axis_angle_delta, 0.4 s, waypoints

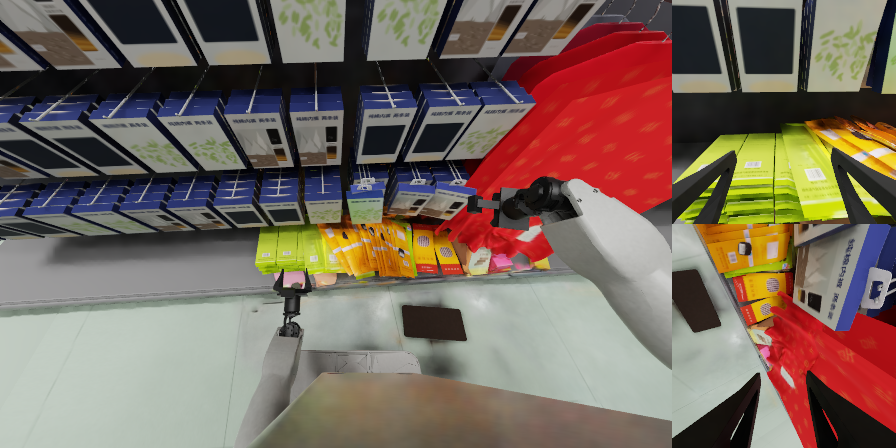R 509 -393 537, 40 -17 -90, 89 -16 43, 45. L 443 222 247, 99 1 14, 1 -100 0, 89. Base. Camera 160 60 1038, 54 0 -84, 0 -100 0

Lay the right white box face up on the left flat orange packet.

right gripper: 4.6
left rotation: -0.19 -0.88 0.44 0.2
base: 1.7 1.0 0.0
